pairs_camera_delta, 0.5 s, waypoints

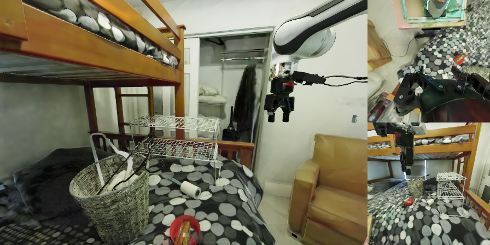R 373 0 580, -3 100 9, -90 1 -44, 88. Camera 556, 0 -98 -20

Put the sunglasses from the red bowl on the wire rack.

position x=-153 y=+149 z=+2 rotation rx=+9.3 ry=+31.5 rz=-13.9
